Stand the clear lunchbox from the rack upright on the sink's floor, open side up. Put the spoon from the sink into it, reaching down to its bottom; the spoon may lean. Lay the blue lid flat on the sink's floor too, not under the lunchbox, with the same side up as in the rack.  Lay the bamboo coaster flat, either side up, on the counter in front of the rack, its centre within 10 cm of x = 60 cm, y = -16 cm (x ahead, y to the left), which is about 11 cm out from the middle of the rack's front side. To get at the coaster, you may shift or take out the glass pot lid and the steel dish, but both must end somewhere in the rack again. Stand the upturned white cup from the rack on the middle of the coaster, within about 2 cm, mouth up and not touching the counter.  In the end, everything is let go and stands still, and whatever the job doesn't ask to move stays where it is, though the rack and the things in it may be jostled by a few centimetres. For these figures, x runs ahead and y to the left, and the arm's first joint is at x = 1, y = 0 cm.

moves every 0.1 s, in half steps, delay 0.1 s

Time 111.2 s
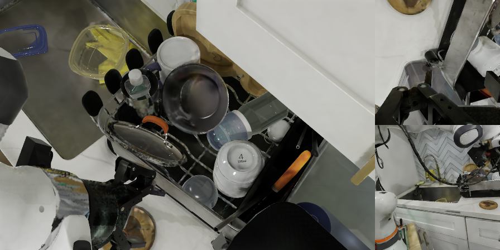C562 R490642294549586516536464586072e348566320

R586504595453490504509
R586520601453490504505
R585532598454492503509
R583536594454492503505
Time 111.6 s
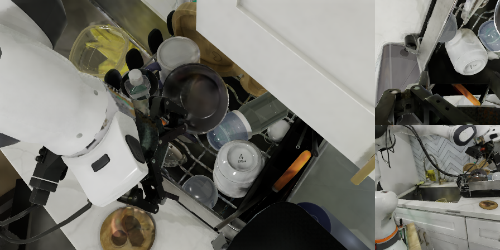C562 R501638310550587502529481594081e354569331

R573550564463496504506
R565560535472498504500
R558572501482500504500
R553580482489500504500
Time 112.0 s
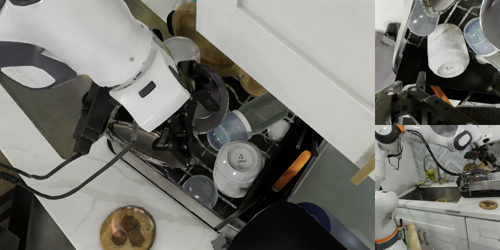C562 R511643322550586490526496596087e362576344

R539564478
R526546485
R517528494
R511518502
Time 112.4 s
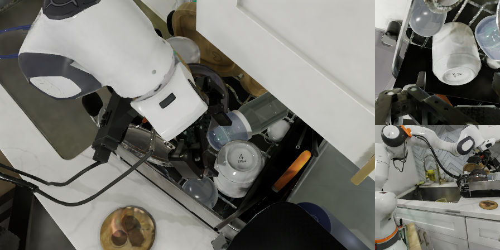C562 R515649320550586486528500596087e367580347

R510518503
R507520502
R506520500
R504516499
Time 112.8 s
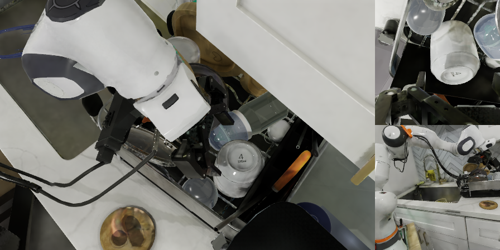C562 R516650320550585487527499596087e368581347

R502510499
R499504503
R497498503
R496496501
